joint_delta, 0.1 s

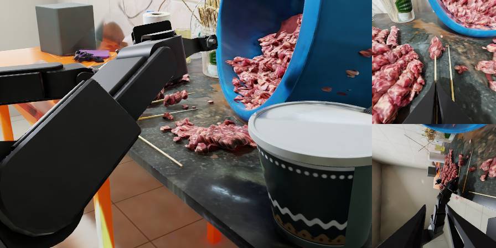R joints -24 29 27 -101 -115 -18 43, 451 -70 221, 35 92 -15, 9 -19 -98, 39. L joints 15 -10 -23 82 15 18 -34, 538 158 34, 85 -5 -52, -6 -100 0, 2. Camera 69 -748 389, 52 76 -38, 82 -57 0

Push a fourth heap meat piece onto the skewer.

R502500499501504503502501 L493504497481501499511498
